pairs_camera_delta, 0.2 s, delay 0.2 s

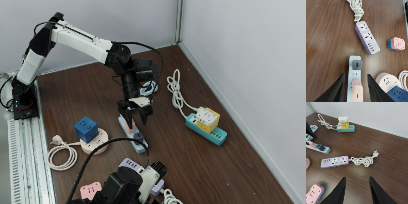R -2 240 746, 52 7 85, 71 51 -48, 51. L -55 75 1020, 16 97 17, -86 22 -46, 51. Camera 896, 0 -69 -73

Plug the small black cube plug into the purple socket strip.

R: position x=+0 y=+0 z=+0 grip=+1 | L: position x=+1 y=+21 z=+6 rotation rx=+0.4 ry=+0.1 rz=-0.2 grip=+1
